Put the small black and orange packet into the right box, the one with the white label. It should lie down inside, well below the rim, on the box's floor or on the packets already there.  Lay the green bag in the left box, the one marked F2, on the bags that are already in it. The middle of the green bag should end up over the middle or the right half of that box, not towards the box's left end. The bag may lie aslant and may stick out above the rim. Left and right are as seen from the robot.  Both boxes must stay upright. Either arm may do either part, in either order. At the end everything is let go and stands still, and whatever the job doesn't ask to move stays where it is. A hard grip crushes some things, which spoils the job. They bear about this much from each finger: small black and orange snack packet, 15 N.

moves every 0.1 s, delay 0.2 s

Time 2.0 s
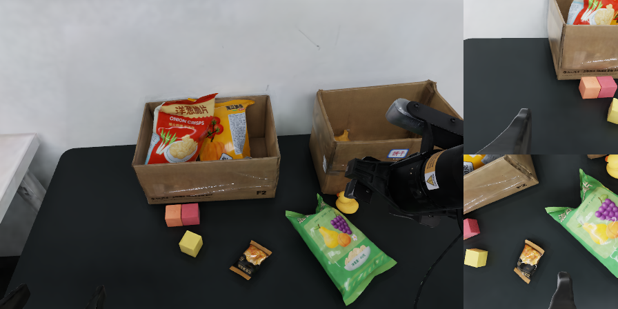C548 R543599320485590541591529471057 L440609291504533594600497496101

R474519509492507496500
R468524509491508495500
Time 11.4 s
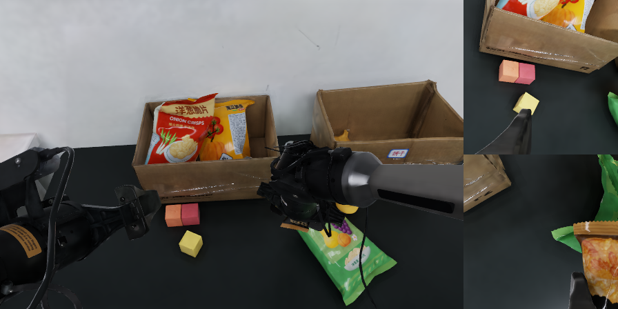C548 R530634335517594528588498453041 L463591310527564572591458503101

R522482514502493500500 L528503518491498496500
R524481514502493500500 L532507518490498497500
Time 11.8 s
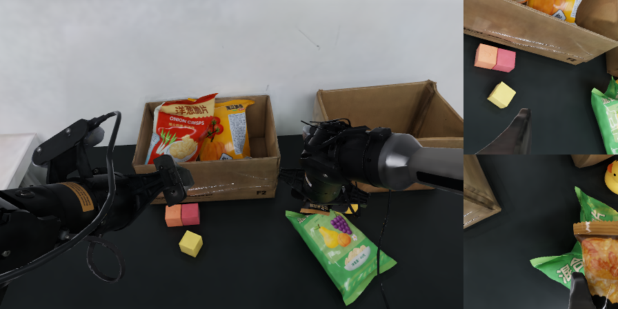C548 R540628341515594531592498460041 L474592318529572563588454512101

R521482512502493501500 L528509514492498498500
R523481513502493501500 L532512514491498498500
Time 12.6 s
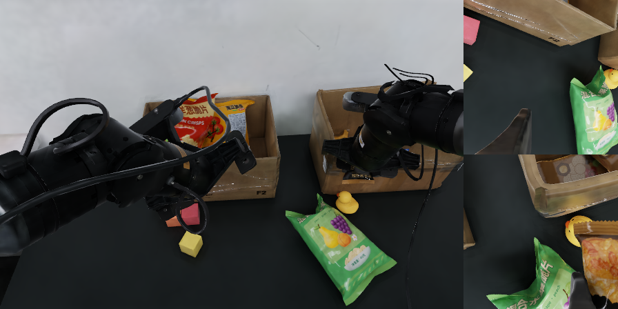C548 R556618349513593536596498472041 L493600327530580551585453524101

R518481521504493501500 L528518505494498500500
R520482525504493501500 L530520504493498501500
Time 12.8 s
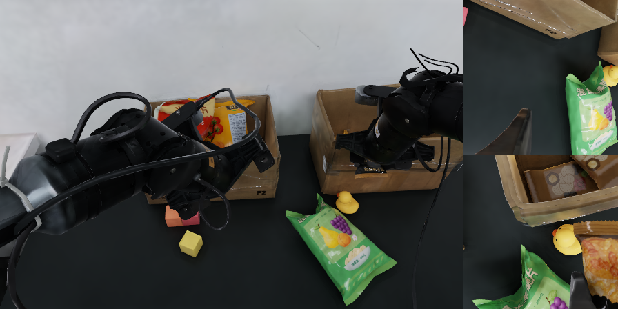C548 R561616351512593536597498475041 L499603328530583548584454528101

R525482529504493501500 L536524505493497501500
R518487524504494501500 L527519503494498501500
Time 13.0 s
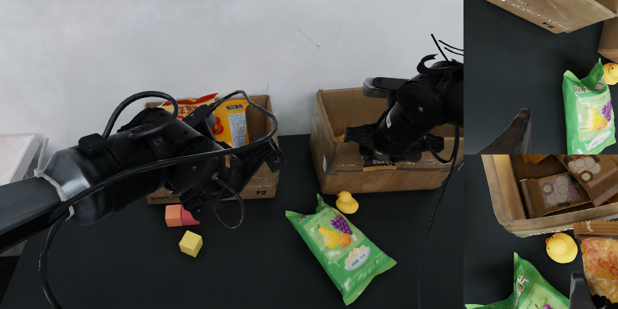C548 R565612355510592538598498479041 L504607329529584545584455531101

R517493525503494501500 L527521501495498501500
R518496529503494501500 L529523500495498501500
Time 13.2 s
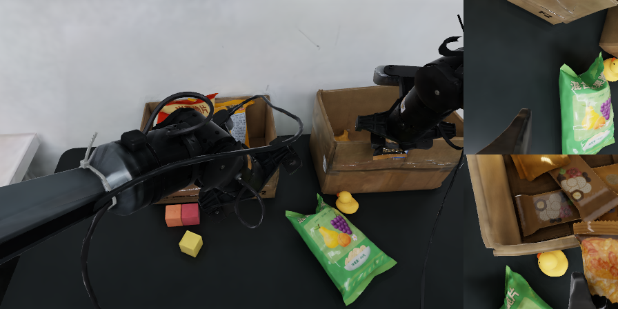C548 R569611358509592539598498481041 L508610330528586543583456533101

R521496536504493501500 L534527499494497501500
R516496529504495501500 L525522499495497501500
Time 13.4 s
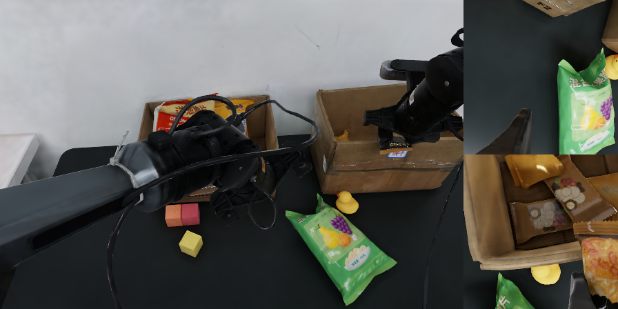C548 R573610362508592539599498484041 L514614330527587540583457536101

R516495530504495501500 L524523497495497502500
R517495532504494501500 L526525496495497502500
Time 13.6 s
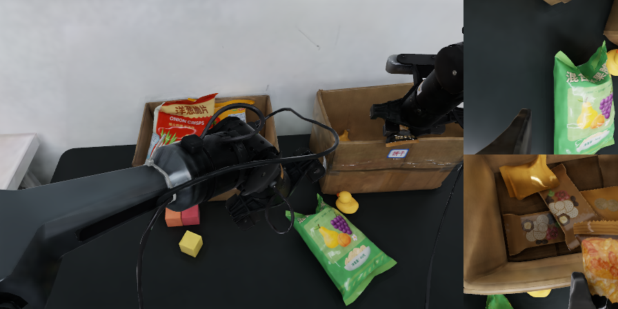C548 R577611367507591540599499487041 L519619330526589538582459539101

R521495535504494501500 L529528495495497502500
R517496527503495500500 L523524495496498502500
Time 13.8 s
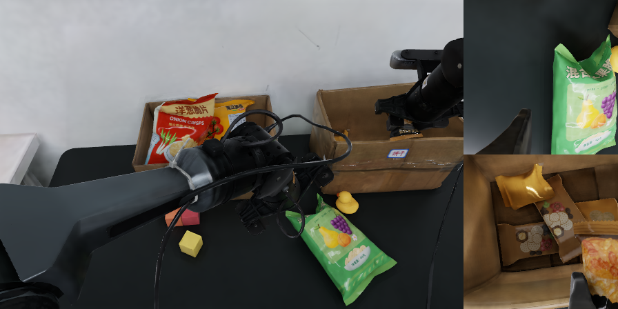C548 R580610371506591542599499490041 L522622330525590536582461541101

R514497523502496500500 L519521495497498502500
R511497520501496500500 L516518495497498502500
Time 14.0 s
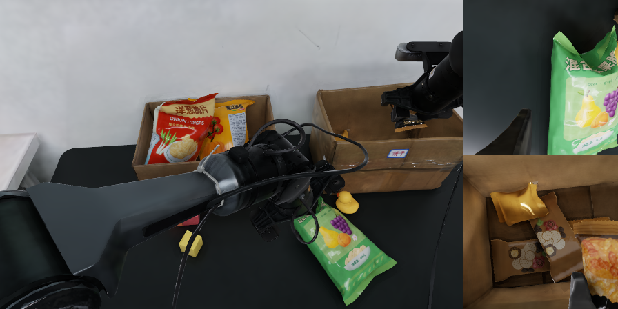C548 R584610376504590543600499492041 L527627329524591534582462544101

R510496518501496501500 L515516495498498502500
R509496515501497501500 L513514495
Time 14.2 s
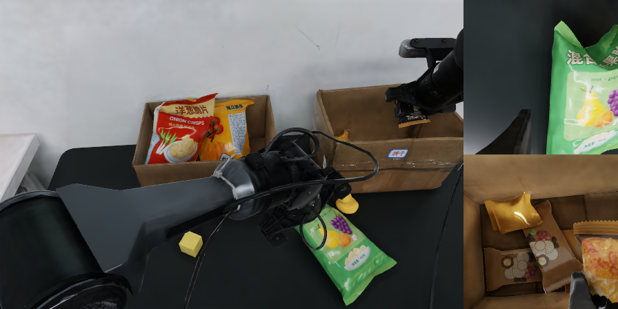C548 R586611380504590544600498494041 L529630328523592533581463545101

R507496513502497501500 L510512495498499501500
R505496511502498501500 L508510496
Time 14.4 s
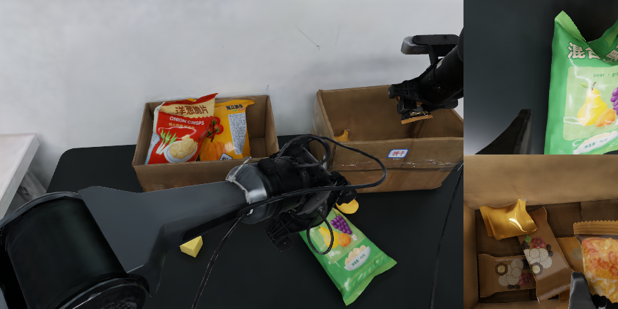C548 R587611381504590544600498495041 L531632328522592532581464546101

R504496510 L507508497
R503496510501498501500 L508508497499499501500
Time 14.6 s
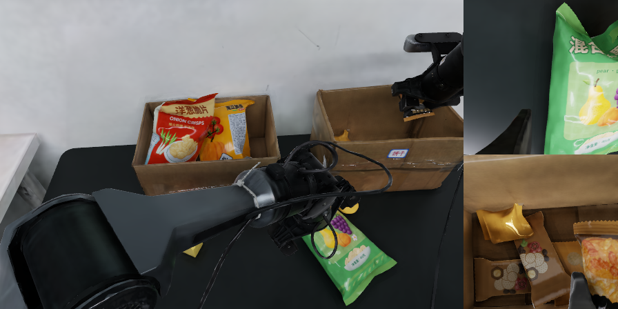C548 R589611383503590544600498496041 L533634327522592531581465547101

R503496510 L509507497
R504496509 L508507496
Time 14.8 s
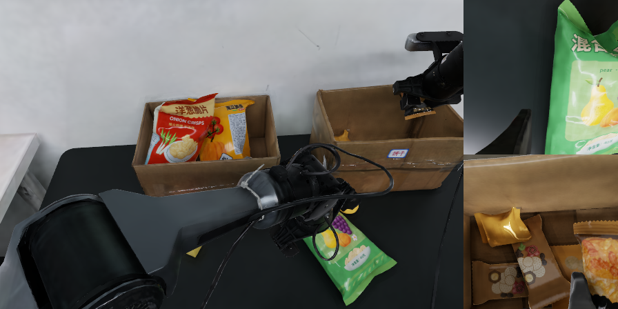C548 R590611384503590544600499497041 L533635327521593531581465548101

R502496507 L505506497499500502500
R500496505 L503504498
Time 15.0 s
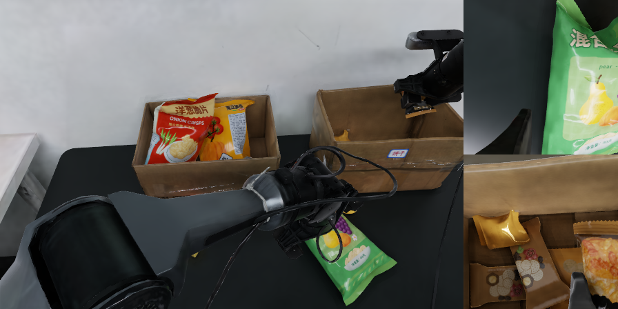C548 R590611386502590544600499497041 L535636327521593531580465548101

R499496503 L502502499
R498496503 L501501498
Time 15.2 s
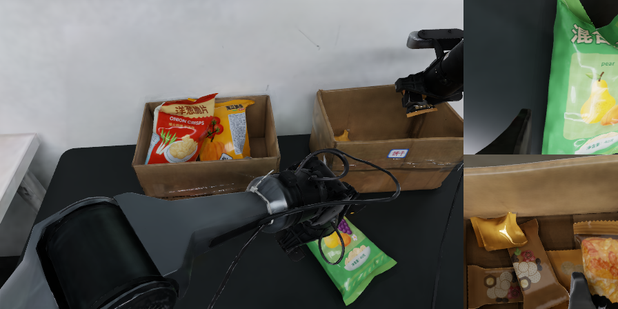C548 R591611386502590544600499498041 L535637326521593530581466549101

R498496503 L501501498
R499496502
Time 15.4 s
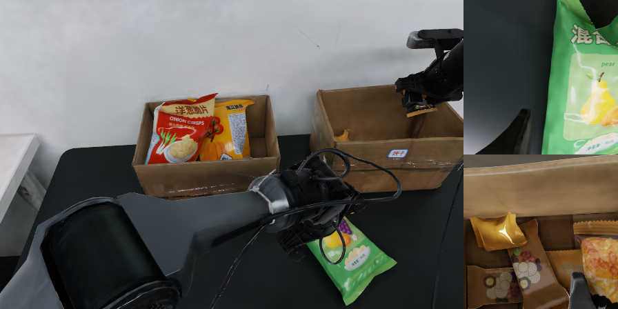C548 R591611386502590544600499498041 L535637326520593530581466549101

R499498501
R500499501
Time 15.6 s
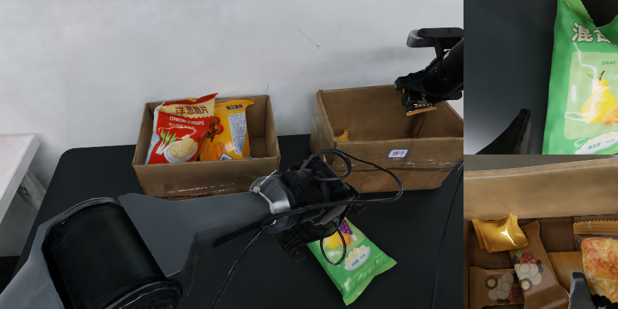C548 R591610387502590545600499498041 L535637326520593530581467549101

hold
hold
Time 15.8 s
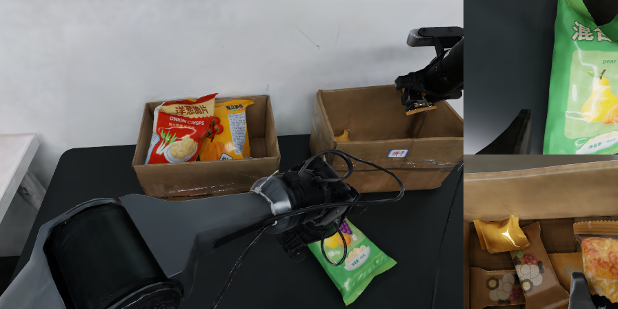C548 R591610387501589545600499498041 L536637326520593530581467548101

hold
hold
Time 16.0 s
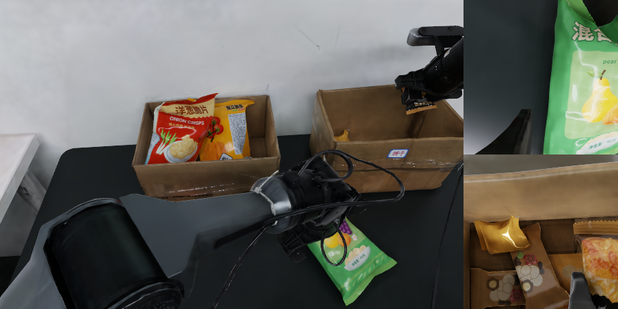C548 R591610387501589545600499498041 L535637326520593530581467548101

R500515502499499500500 L506509507500499499500
R500530505497499500500 L512519513500497499500
R500542507496500500500 L516526517500496500500
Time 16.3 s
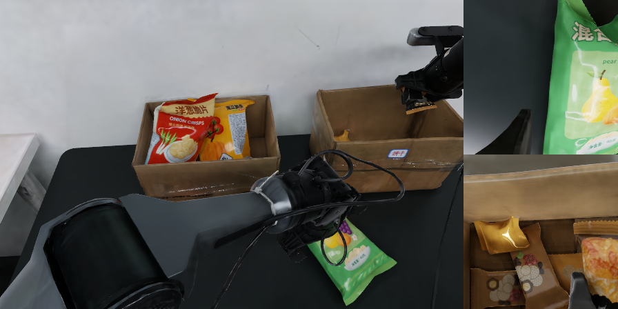C548 R591610387501589545600499498041 L536638326520593530581467548101

R500534506 L512520514500497500500
R500533507498500500500 L508520512
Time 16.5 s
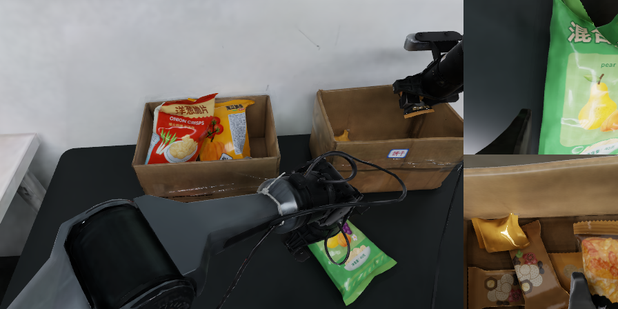C548 R591617388501591542600499499041 L539642328519593530580467550101

R500534509498500499500 L505521511
R500540510498500499500 L505525513
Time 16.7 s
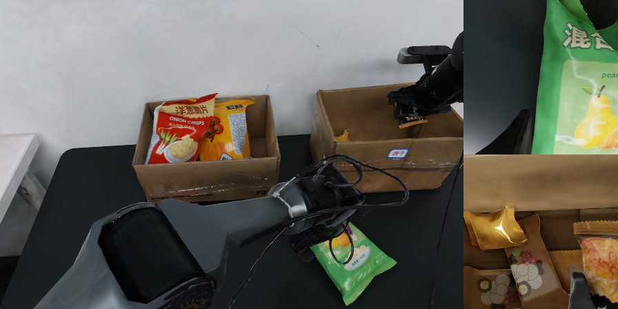C548 R591623388501592540600500499041 L541646330519593530580467551101

R499530508 L504519511
R499529508499500500500 L504514510
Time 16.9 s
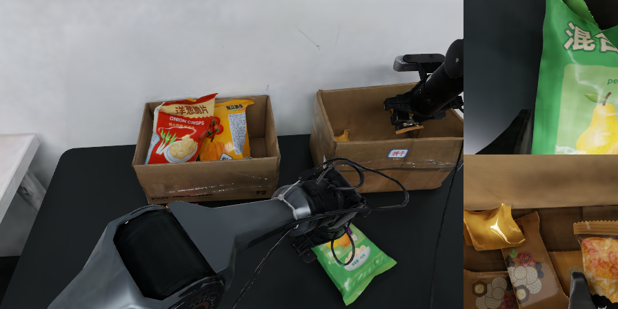C548 R591630389501593537600500499041 L542650331518594530580469551101

R499529508 L504511510
R498531508500500500500 L504510510
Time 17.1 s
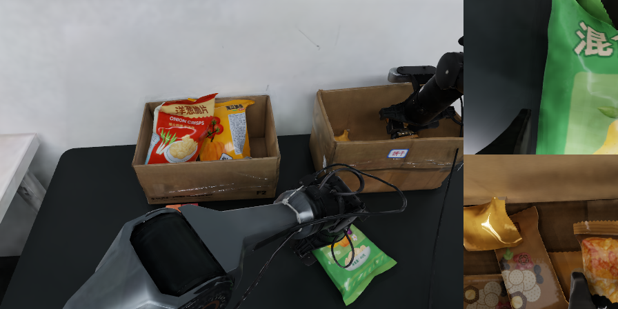C548 R591635389501594535600500499041 L542654331517594529580469551101

R498526506 L503508509
R498522505 L502508509
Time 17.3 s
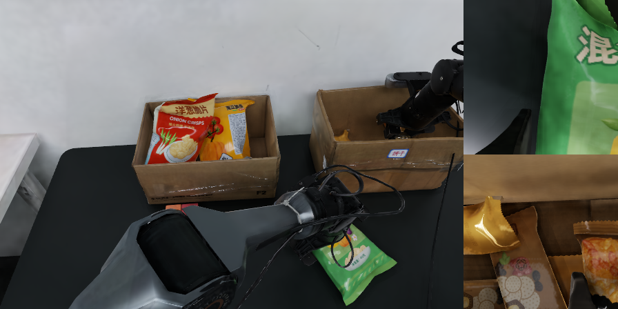C548 R591639390501594535600500499041 L543655332518594529580469551101

R498517506501500499500 L502509508
R498515505 L501510508
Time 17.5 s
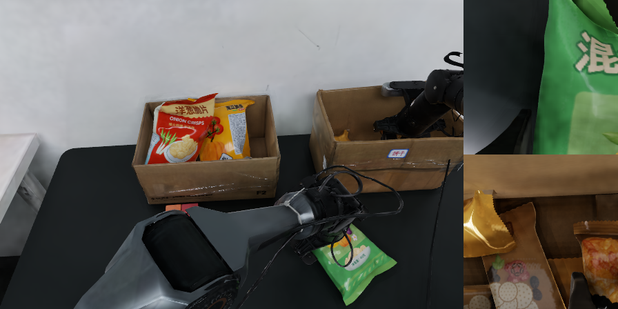C548 R591645390501594533600500499041 L543657333518594530580468551101

R498514504 L501509507
R498508504 L500506506
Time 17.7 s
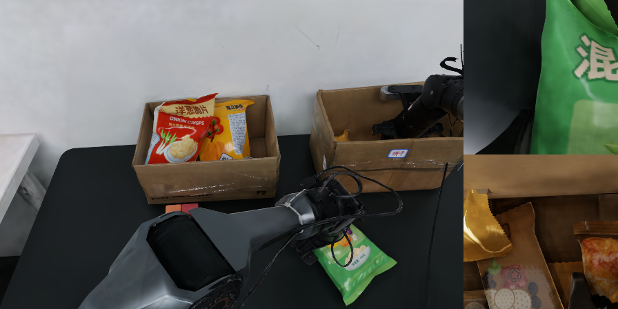C548 R591648390501595533600500498041 L544658334518594530580468551101

R498506504 L499503505
R498506503 L499501504
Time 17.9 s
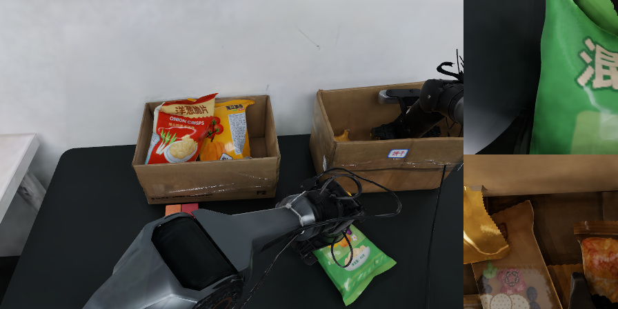C548 R591650391501594533600500498041 L544659334518594530580468552101

R498508503500500500500 L499500505
R498510503 L499500505
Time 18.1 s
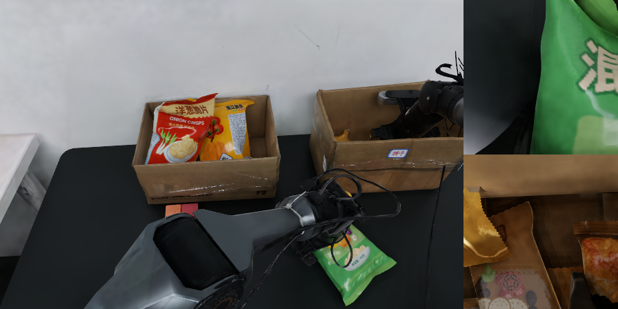C548 R591651391501594533600500498041 L544660334518594530580468552101

R497510503 L499499505
R497506501 L499499503
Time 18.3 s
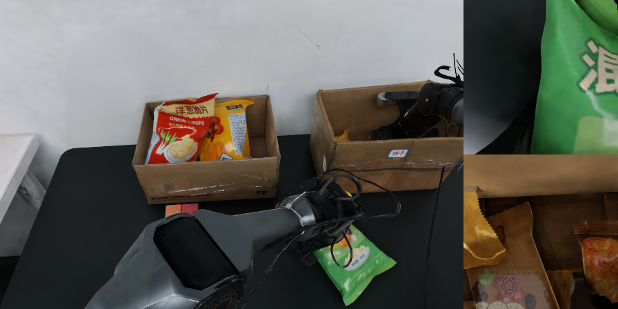C548 R591653391501594533600500498041 L544660334518594530580468552101

R497502502 L500499502
R497500502
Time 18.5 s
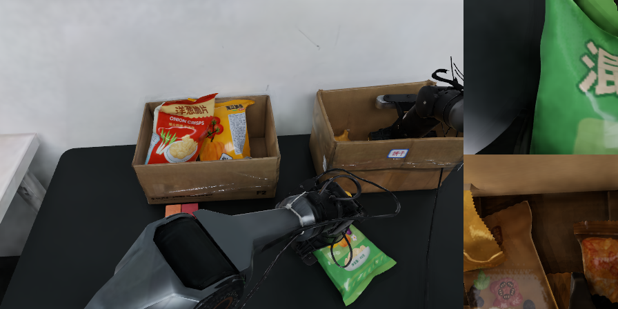C548 R591654391501595532600500498041 L544660335518594530579468552101

R497500502
R498500502
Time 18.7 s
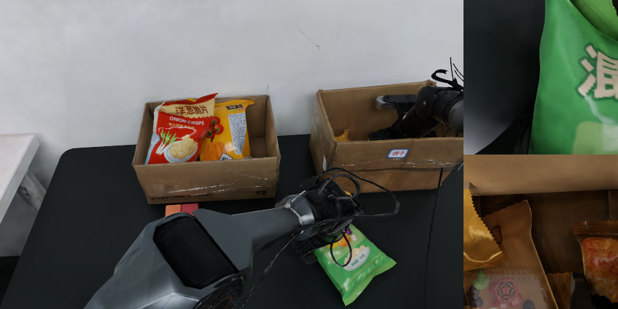C548 R591654391501595532600500498041 L544660335519593530579467552101

R498500502
R498500502
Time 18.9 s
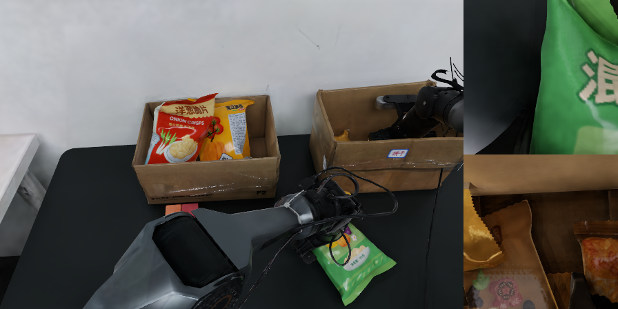C548 R591654391501595532600500498041 L544660336519593530579467552101

R498500501
hold
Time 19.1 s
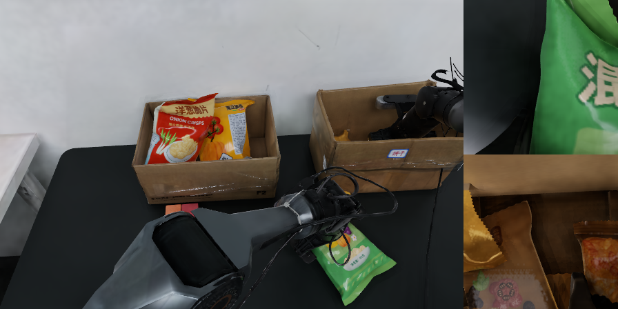C548 R591654392501595533600500498041 L544660336519593530579467552101

hold
hold
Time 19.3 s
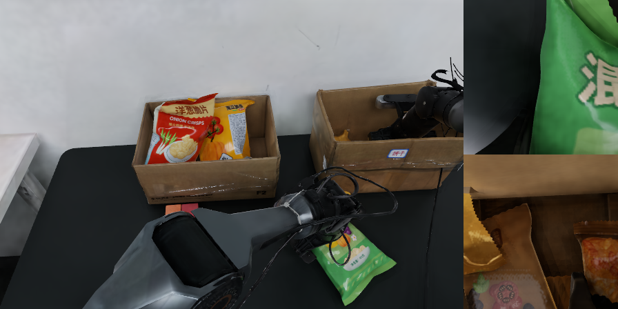C548 R591654392501594533600500498041 L544660336519593530579467552101

hold
hold
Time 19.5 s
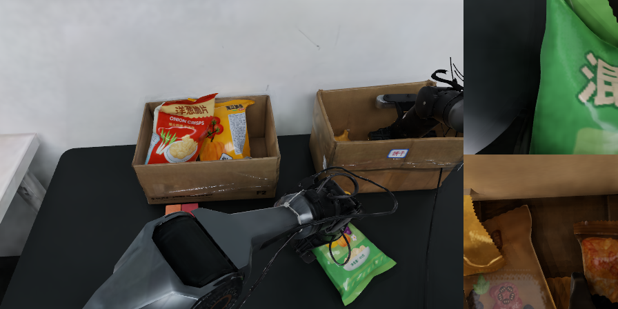C548 R591654392501594533600500498041 L544660336519593530579467552101

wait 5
R501500500500500500514 L500500500500500500495
R500500500500500500512 L500500500500500500495
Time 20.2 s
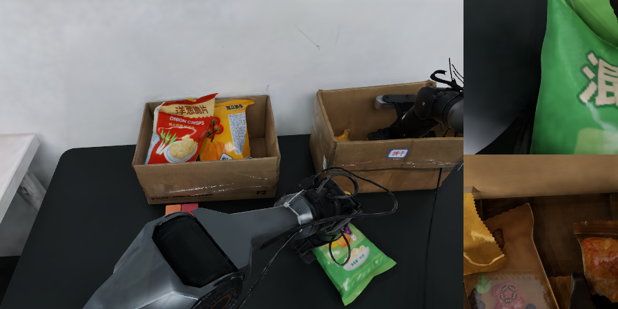C548 R591654392501594533600500498041 L544660336519593530579467552101

R501500501500500499507 L500500500500500500490
R501500500 L500500500500500500490
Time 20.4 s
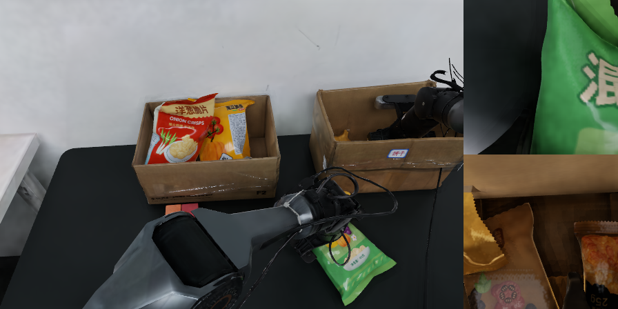C548 R591654392501594533600500498053 L544660336519593530579467552097

L500500500500500500490
L500500500500500500490
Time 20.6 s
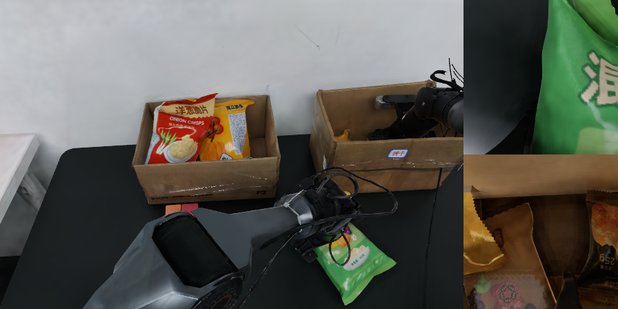C548 R591654392501594533600499498053 L544660336519593530579467552091

L500500500500500500495
L500500500500500500495
